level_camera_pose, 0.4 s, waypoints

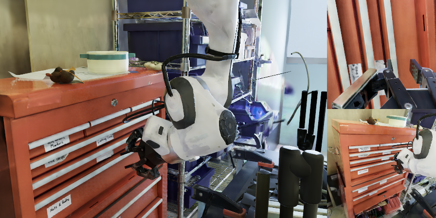R -99 322 786, -68 45 58, 34 90 -29, 31. Camera 418, 0 22 97, 100 0 0
R475581447432545558534590471031

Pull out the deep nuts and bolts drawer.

R469581450432544558534590471030
